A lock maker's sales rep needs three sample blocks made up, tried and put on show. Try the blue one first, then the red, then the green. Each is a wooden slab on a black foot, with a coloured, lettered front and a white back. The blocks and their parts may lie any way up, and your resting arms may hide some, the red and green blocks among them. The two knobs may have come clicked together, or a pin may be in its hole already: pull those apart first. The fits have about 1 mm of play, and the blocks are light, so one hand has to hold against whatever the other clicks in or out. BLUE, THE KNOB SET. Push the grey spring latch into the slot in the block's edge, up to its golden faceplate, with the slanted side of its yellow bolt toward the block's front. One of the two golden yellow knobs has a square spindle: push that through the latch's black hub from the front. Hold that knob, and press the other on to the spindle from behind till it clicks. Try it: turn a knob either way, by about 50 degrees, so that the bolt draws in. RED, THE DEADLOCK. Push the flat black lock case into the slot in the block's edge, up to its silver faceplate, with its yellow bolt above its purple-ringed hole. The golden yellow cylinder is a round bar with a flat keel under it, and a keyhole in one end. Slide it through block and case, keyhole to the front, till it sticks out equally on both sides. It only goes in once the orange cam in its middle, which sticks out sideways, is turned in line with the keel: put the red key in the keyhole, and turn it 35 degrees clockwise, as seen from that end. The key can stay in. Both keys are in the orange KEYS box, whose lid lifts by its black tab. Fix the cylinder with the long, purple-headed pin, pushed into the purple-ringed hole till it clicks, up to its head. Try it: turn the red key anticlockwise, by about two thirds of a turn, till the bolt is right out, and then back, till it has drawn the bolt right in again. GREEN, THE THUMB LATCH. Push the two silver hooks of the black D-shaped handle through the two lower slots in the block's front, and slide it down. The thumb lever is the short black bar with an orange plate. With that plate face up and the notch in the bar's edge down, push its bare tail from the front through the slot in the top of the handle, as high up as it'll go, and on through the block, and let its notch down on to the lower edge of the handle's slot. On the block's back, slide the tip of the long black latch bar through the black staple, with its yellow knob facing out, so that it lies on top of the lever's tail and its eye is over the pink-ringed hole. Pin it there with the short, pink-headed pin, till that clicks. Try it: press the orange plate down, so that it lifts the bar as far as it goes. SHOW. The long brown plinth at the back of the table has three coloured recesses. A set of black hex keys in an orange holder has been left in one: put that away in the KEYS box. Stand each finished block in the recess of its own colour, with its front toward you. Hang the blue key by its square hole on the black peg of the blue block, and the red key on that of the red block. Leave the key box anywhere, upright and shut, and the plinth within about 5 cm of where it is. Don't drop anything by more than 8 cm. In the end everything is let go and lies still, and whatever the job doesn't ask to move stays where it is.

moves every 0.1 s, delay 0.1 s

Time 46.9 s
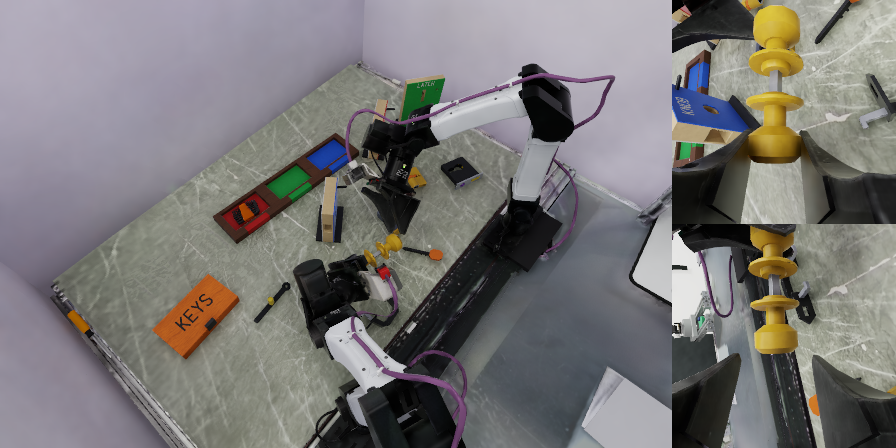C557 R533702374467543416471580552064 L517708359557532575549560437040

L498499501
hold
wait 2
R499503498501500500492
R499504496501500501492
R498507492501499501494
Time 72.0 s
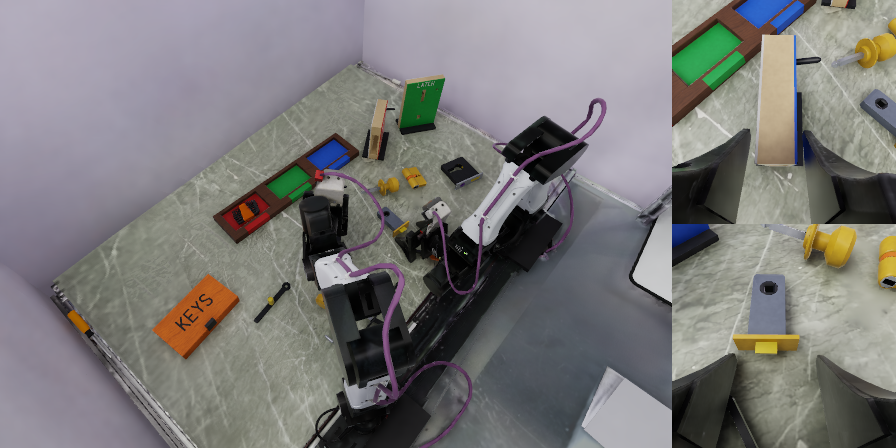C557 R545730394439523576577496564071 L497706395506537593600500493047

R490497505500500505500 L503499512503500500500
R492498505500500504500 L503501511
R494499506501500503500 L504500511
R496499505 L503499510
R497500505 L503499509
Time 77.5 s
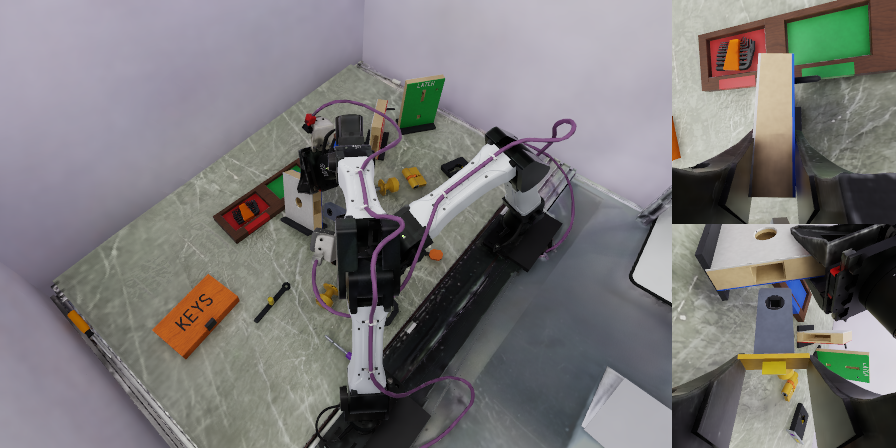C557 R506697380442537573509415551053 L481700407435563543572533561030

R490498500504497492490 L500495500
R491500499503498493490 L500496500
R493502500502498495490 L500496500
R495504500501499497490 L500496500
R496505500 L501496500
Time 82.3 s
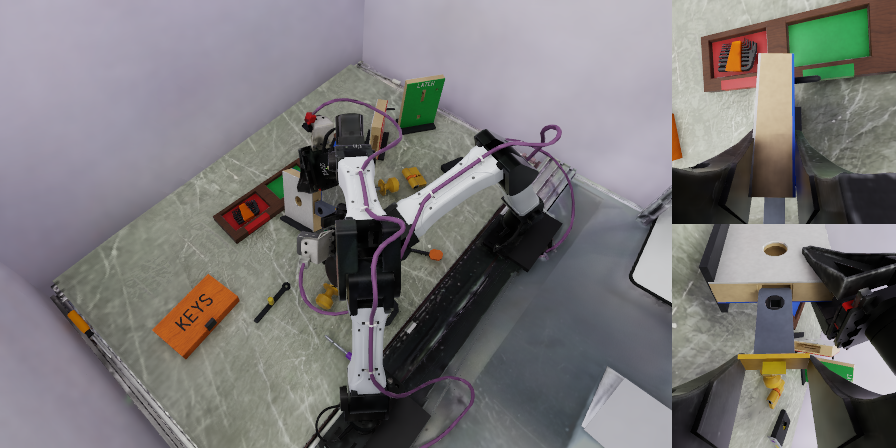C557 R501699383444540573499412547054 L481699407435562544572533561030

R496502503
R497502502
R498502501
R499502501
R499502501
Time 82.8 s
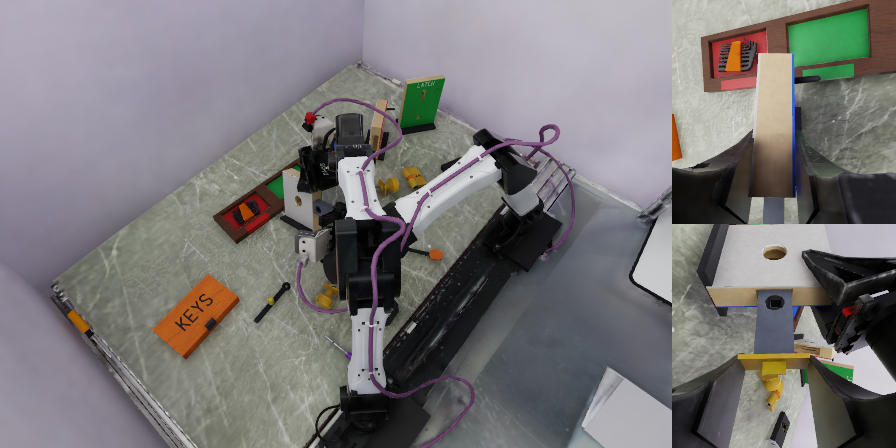C557 R500699383444540573499412547054 L481699407435562544572533561030

hold
hold
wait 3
R499500501
R498501502
R495502505
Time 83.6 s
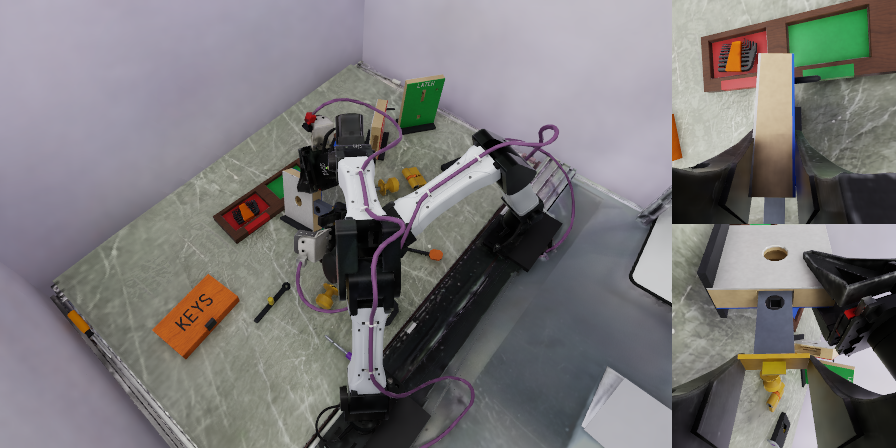C557 R500699384444540573499412547054 L481699407435562544572533561030

R492504507
R490505509
R488506510
R487506510
R488506510
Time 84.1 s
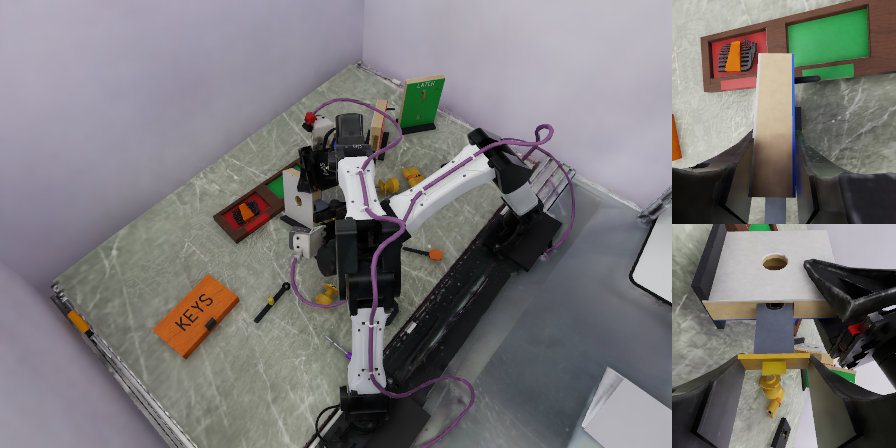C557 R497701387444540573499412547054 L481699407435562544572533561030

R491504507
R492503506
R492502505
R492503505
R494502503
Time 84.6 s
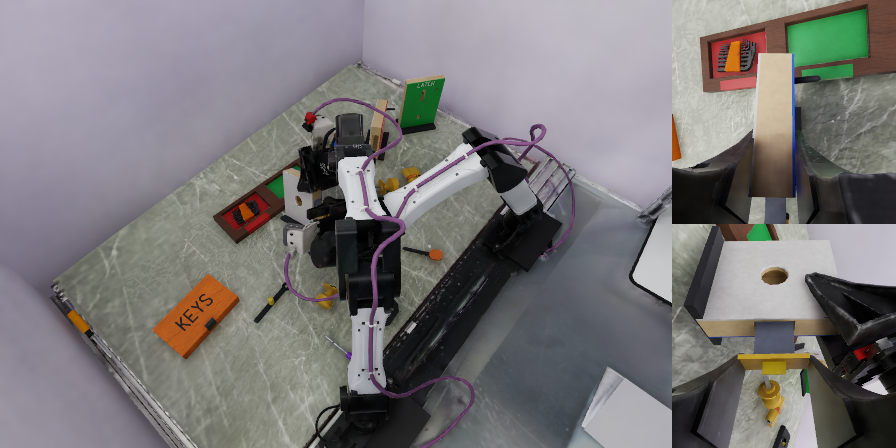C557 R494703390444540573499412547054 L481699407435562544573533561030

R494502504
R493502504
R494502503
R495502502
R496500501
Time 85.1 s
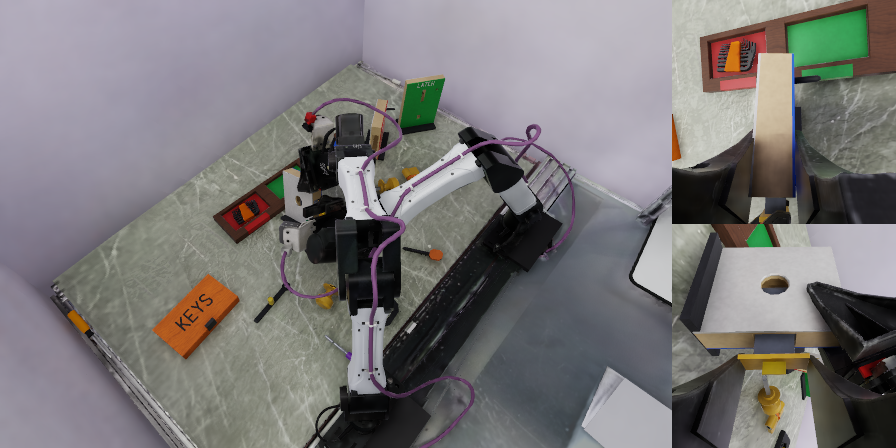C557 R492704392444540573498412547054 L481699407435562544573532561030

R497500500
R498500500
R498499499
hold
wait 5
R499499500500500501517
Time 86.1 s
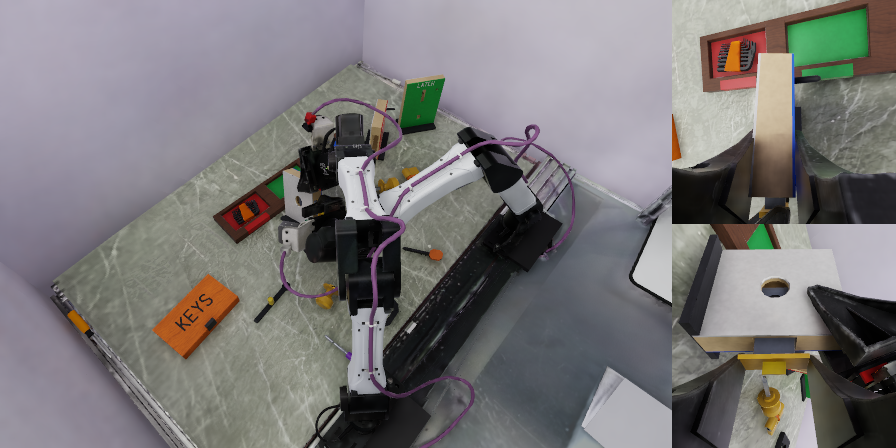C557 R491704392444540573498412547054 L481699407435562544573533561030

R499499499500500501517
R499499500500500501514
hold
hold
hold
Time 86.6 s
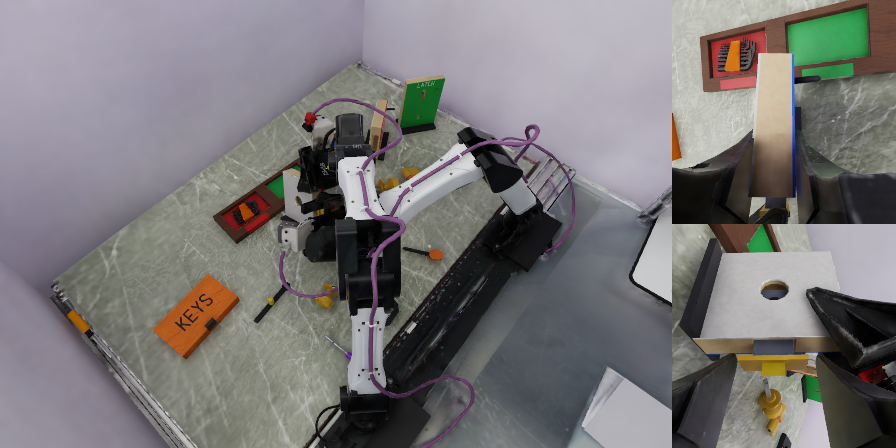C557 R491704392443539573499412547070 L481699407435563544573533561030

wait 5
R502499496
R503498492
R508493485
R512489480500501499500
R514489481499501499495
R515492487499502498495
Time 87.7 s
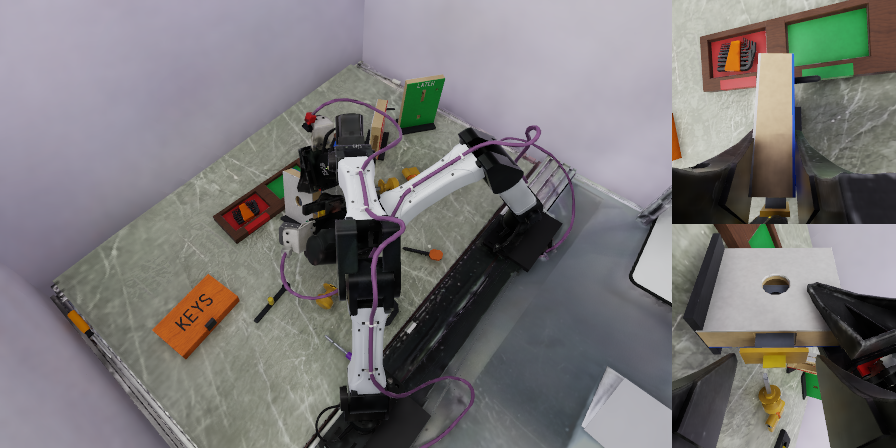C557 R492703390444541572498412548070 L481699407435563544573533561030

R513497496500503498491 L490497495499499500490
R510496501501503499491 L481494489499498499490
R505494499500502501491 L473491482499497498490
R503494499500501501491 L470488478499497498490
R502494499500501501491 L474483479500499497490
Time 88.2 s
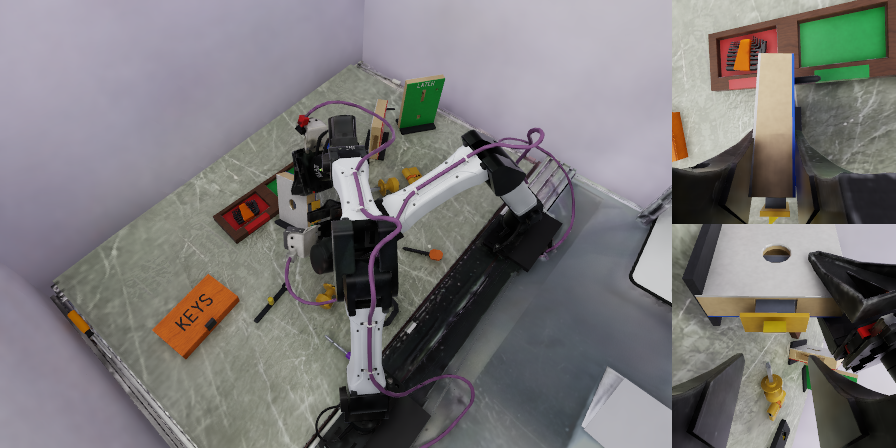C557 R495703388446543572496413548056 L476700404434563540570535562030

R502494499500501502491 L483479484502501497490
R501493499500501502491 L490480490503503496490
R500494499500501502491 L497486495503503496490
R500494499501500502491 L498490496502503496490
R500495499501500501491 L499492495502503496490
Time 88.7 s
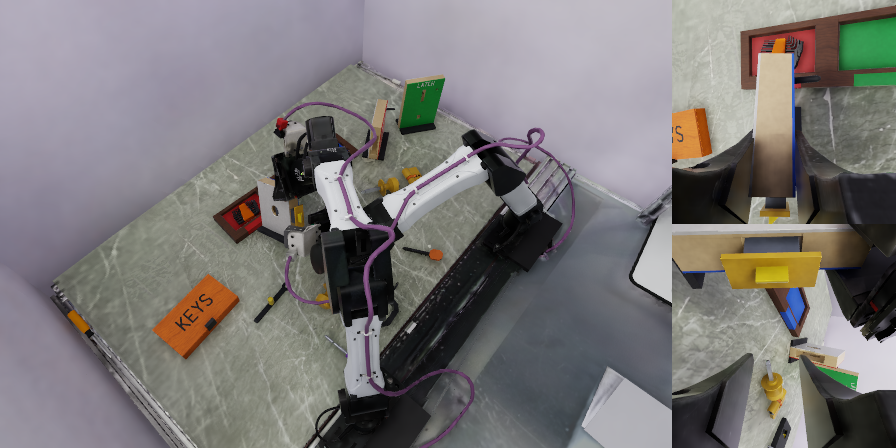C557 R495703388446543573497413549040 L467696398432564537568535564030

R501497499501500500491 L498492494502503496490
R501498499500500500491 L497490494503502496490
R500498499500500500495 L496488495503502496490
L497487496504502497490
L499488497503503497490
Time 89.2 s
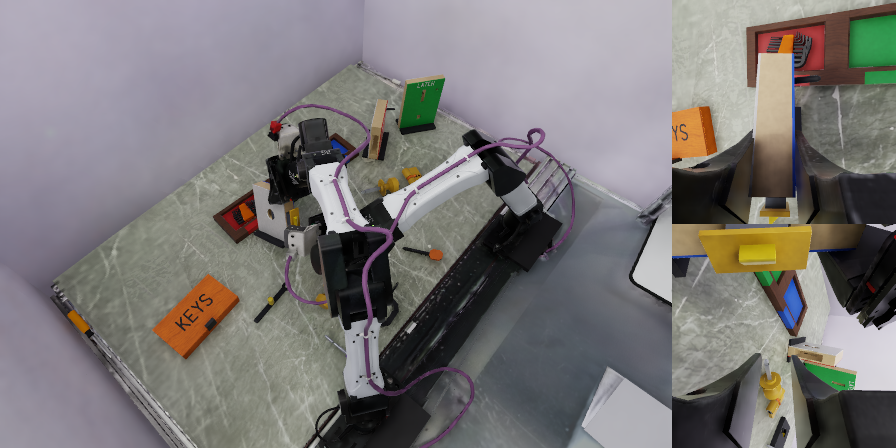C557 R496702388446542573497412548027 L465696395433565536568535564030

L502490498503503497490
L503490501503503497490
L504491501503503497490
L504491501503503497490
L504491502504503497490
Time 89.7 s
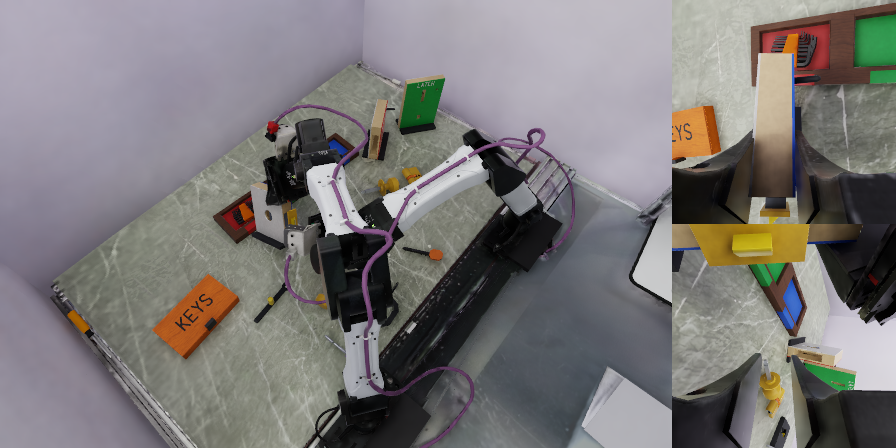C557 R495701388446542573498412548027 L464696394433565536568535564030

L503491502504502497490
L502493501503501498490
L501498501
L501502501
L500503501
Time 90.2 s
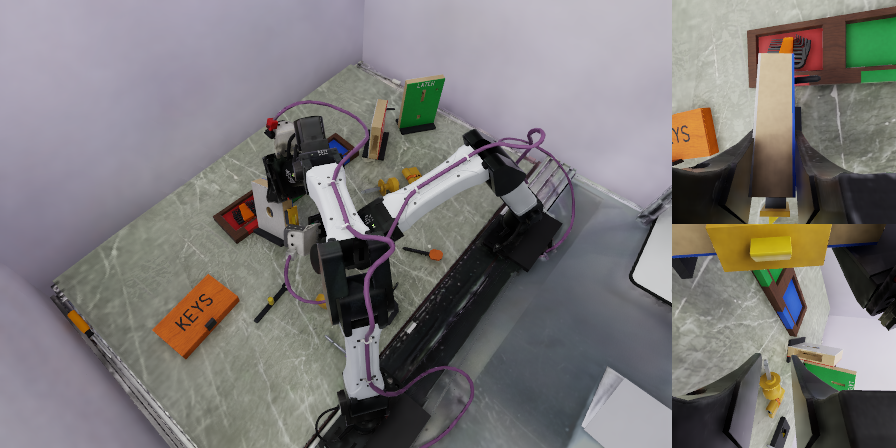C557 R495701388446542573498412548027 L465693395436566539571531564030

L500502501
L500502501
L500502501
L499502501
L499502501
L499502501
hold
R497500498
R494499497500499500500
R486497493499498500500
R481499491500497498500
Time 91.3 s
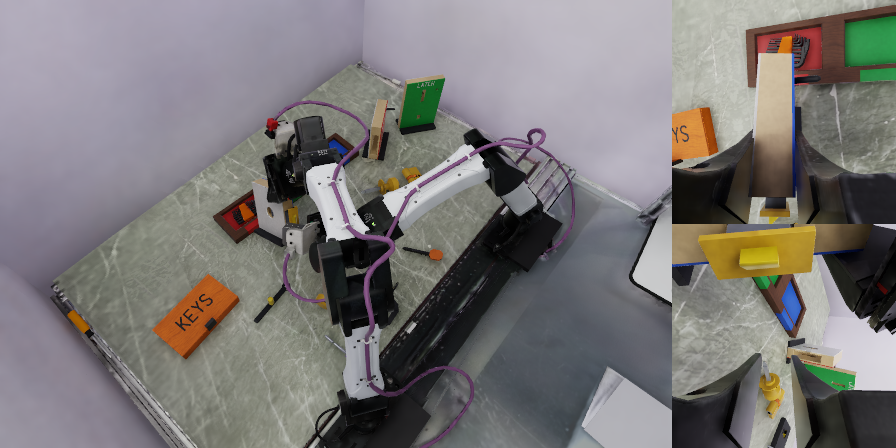C557 R494699387445541573499413549027 L465693395436566539571531564030

R475500488500496496500
R473501488500496494500
R474502488500495492500
R477504489500495492500
R485508493500495491500
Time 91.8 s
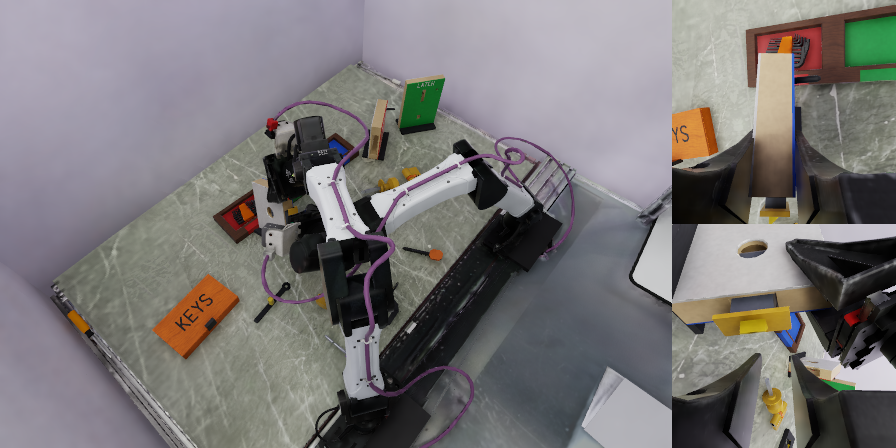C557 R483694382442540571503414550027 L465693395436566539571531564030

R488510496500496490500
R489512497500496490500
R489512498500496492500
R492515501501497491500
R493516503501497491500
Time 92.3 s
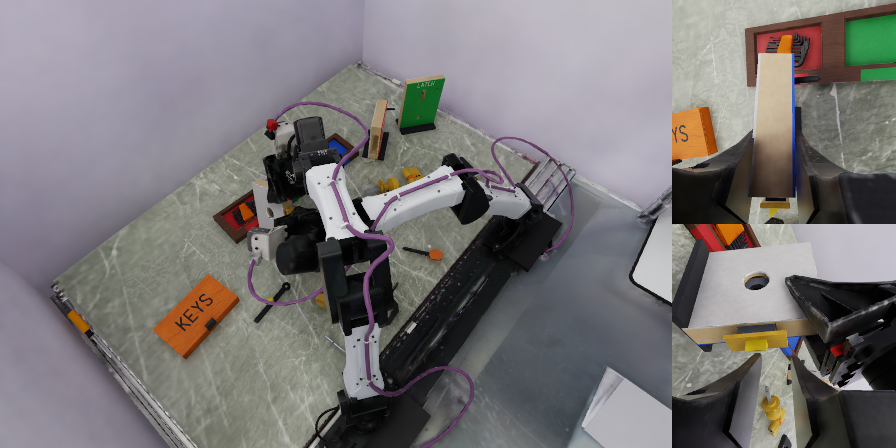C557 R478693379441541569499414551027 L465694395436566539571531564030

R492515503500498493500
R494517506500498493500
R494517509501499493500
R494516509500499493500
R494515508500499494500
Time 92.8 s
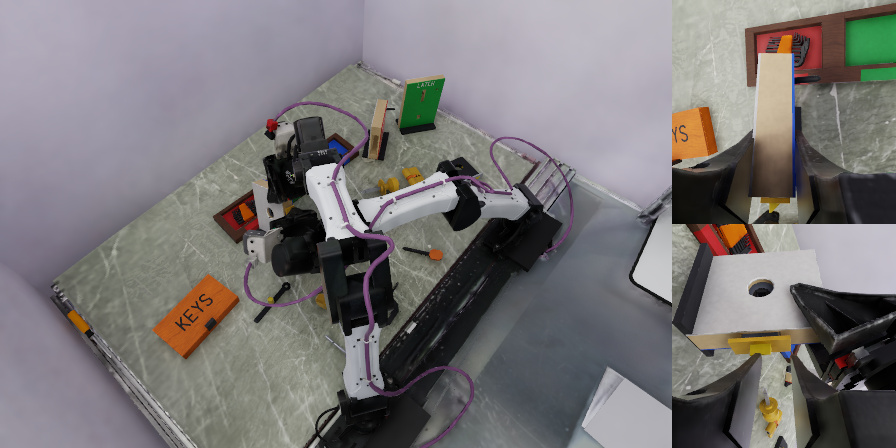C557 R476693379441542569497413550027 L465694395436566539571531564030

R497515506500499494500
R499515505500498494500
R498515505500498494500
R498514505500498494500
R497505504498499498500
